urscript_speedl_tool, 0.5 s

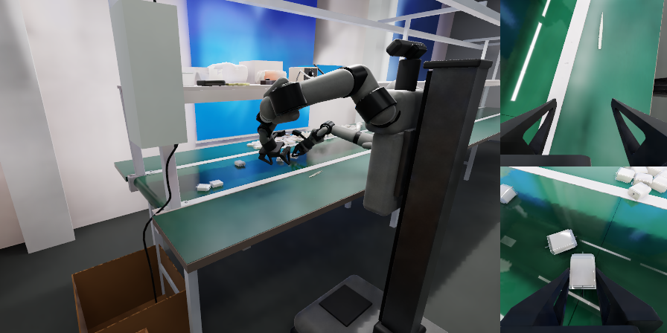R 255 412 1467, -63 69 34, 49 2 87, 39. L 127 343 1094, 46 84 29, 76 -20 -62, 89. Camera 442, 0 31 95, 100 0 0

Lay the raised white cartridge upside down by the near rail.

speedl(in_tool([0.073, -0.110, -0.067, 0.83, 0.36, 0.34]), a=5) # right
rq_move(188) # right
speedl(in_tool([0.091, -0.080, -0.024, -0.22, 0.97, -0.42]), a=5) # left
rq_move(2) # left
